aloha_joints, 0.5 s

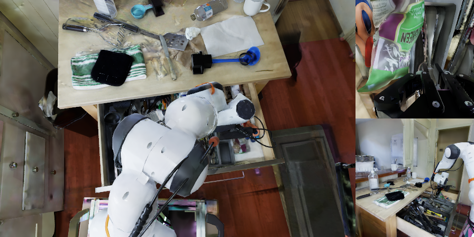R joints -16 28 -19 -126 48 156 -84, 467 -336 -115, 23 3 -97, -14 99 0, 18. Camera 123 -124 933, 31 0 -95, 2 -100 0
[-0.274, 0.483, -0.336, -2.205, 0.840, 2.730, -1.473, 0.20]

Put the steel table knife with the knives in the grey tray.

[-0.088, 0.156, -0.552, -2.221, 0.351, 2.467, -1.055, 0.21]
